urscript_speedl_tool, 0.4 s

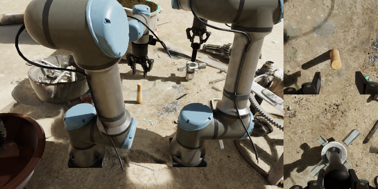R 318 530 1134, 0 100 0, 87 0 -49, 40. L -3 575 899, 0 100 0, 88 0 -48, 57. Camera 764, 1 62 79, 100 -1 0

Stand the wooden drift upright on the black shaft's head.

speedl(in_tool([-0.002, 0.001, 0.041, 0.01, 0.02, 0.00]), a=5) # right
rq_move(200) # right
speedl(in_tool([0.001, -0.001, 0.048, 0.00, -0.01, 0.00]), a=5) # left
rq_move(88) # left
